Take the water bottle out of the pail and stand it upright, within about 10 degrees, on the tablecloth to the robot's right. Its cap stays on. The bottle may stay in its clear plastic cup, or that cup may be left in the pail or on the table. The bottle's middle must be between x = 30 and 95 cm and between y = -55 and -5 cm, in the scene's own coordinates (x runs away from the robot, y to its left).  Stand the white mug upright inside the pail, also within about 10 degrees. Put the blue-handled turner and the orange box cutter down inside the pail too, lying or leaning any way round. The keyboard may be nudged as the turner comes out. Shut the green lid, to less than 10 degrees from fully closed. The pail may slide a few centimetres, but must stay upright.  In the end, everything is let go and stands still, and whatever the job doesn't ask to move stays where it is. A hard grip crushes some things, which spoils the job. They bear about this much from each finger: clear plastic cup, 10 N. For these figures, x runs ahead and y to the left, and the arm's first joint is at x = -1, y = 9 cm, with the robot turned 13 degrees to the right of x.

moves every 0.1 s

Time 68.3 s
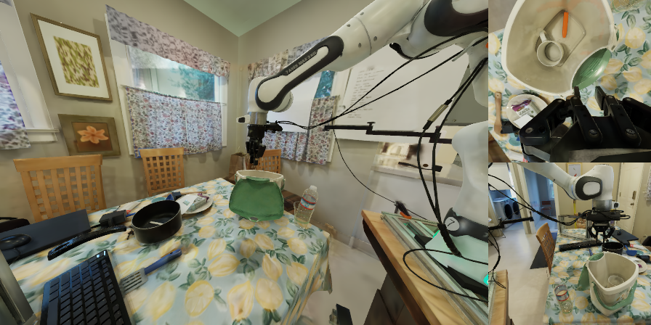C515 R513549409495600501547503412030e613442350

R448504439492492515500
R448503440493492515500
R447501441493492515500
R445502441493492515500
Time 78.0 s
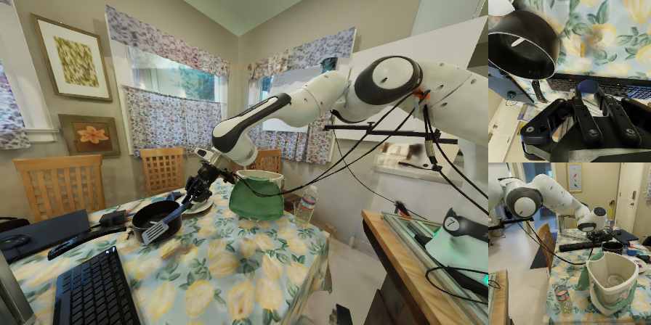C515 R451576368448578465572517432027e589479361

R550415521506491494490
R550417520507491494490
R552421522508490494490
R553425525508490493490
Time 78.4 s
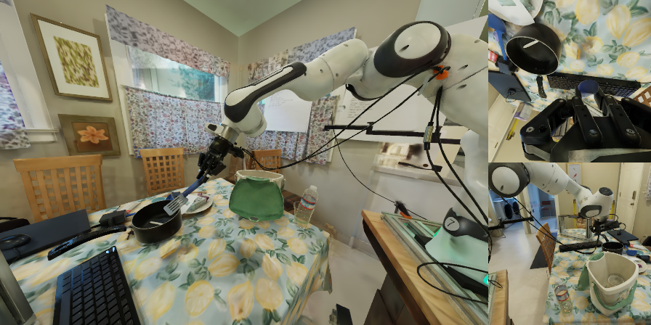C515 R464555378456584467578517439027e598462361

R556432529509489493490
R558437532510488493490
R560445535510487493490
R561452537511486493490
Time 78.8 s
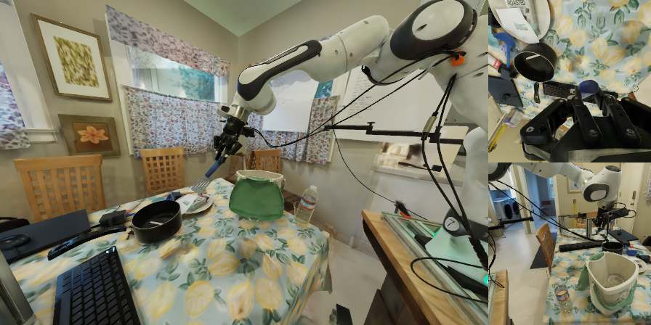C515 R478541391465589471584515447027e606453361

R562460539511485492490
R562467540511485492490
R562472540511485492490
R561475540511484493490
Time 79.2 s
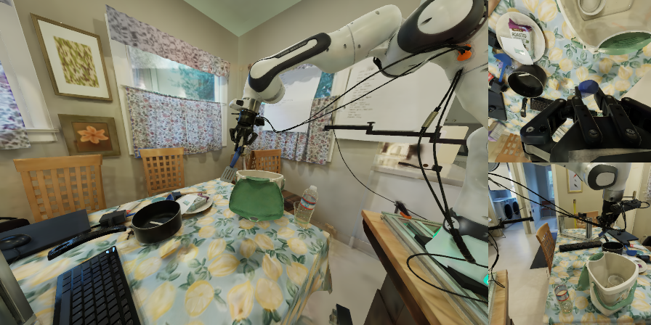C515 R499534410480596480591511461027e613447362

R560476540511484493490
R560476540511484493490
R559475540511484492490
R559475540511484492490
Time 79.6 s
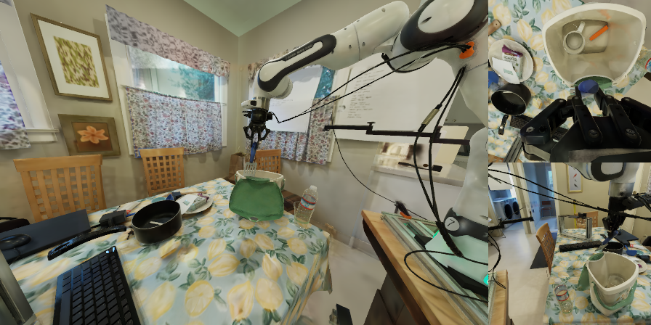C515 R518531428492599490597505475027e618444363

R553476535510485493490
R546477530509486494490
R534479518507488496490
R524481509505490498490
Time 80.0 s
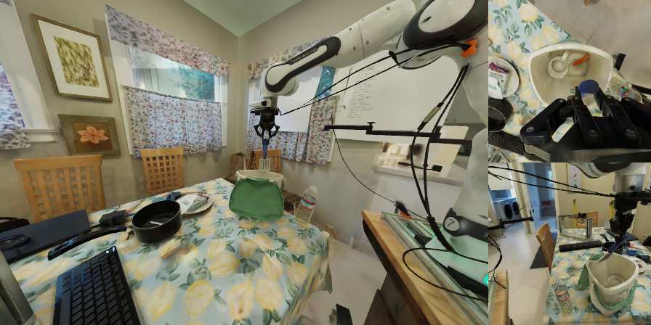C515 R533528442500600499599499485027e622442364

R512484498503492500490
R504486491501494501490
R498487488500495501490
R496487488500496502490
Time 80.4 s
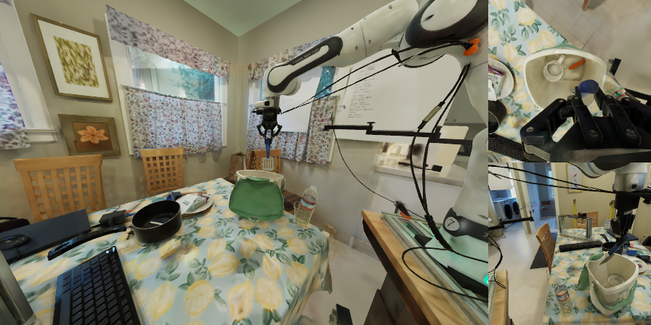C515 R536528444502600500599498488027e623442363

R496487488500496502490
R496487488500497502490
R495488488500497502490
R496491489
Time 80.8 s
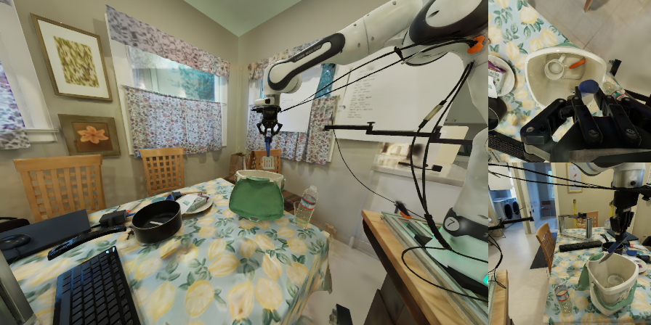C515 R536525442501600501599499490027e624441362

R497495492
R499499496
R499502500
R499503501
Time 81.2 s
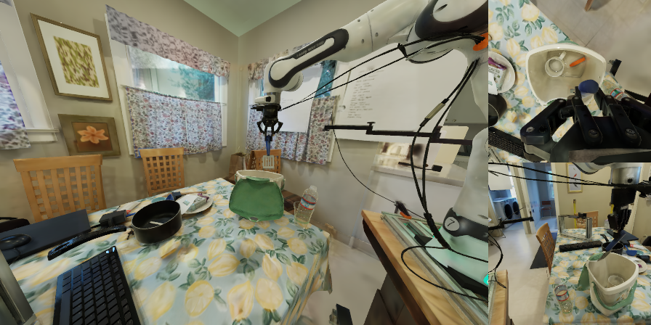C515 R536524440501600501600499491027e625439361

R499502502
R498501502
R498501503
R498501502
R498501502
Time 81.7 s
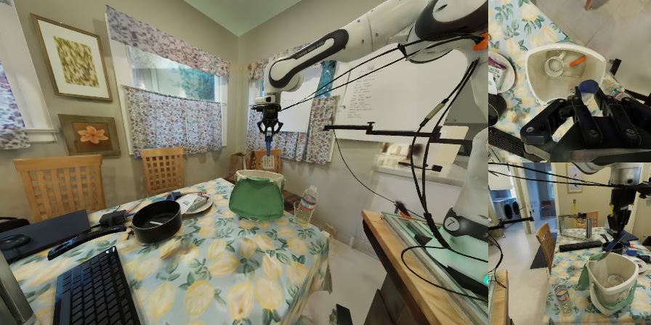C515 R536524440501600500600499491027e625439361

R497501502
R497501502
R497501502
R497501502
R497500502
R498500502
